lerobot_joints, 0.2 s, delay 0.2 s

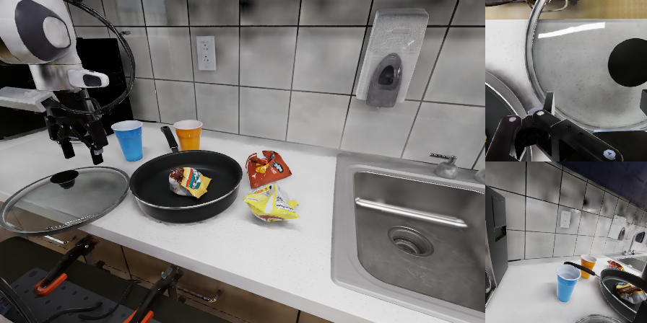R joints 7 0 23 -152 1 150 27, 351 211 103, -5 -1 -100, 0 100 -1, 87. Camera 3 -312 370, 84 29 -46, 34 -94 1
{"j1.pos": 7.3, "j2.pos": 0.2, "j3.pos": 23.5, "j4.pos": -152.5, "j5.pos": 1.4, "j6.pos": 149.9, "j7.pos": 27.3, "grip.pos": 100}

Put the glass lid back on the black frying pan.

{"j1.pos": 11.3, "j2.pos": 0.6, "j3.pos": 27.3, "j4.pos": -154.0, "j5.pos": -0.8, "j6.pos": 154.5, "j7.pos": 37.9, "grip.pos": 100}
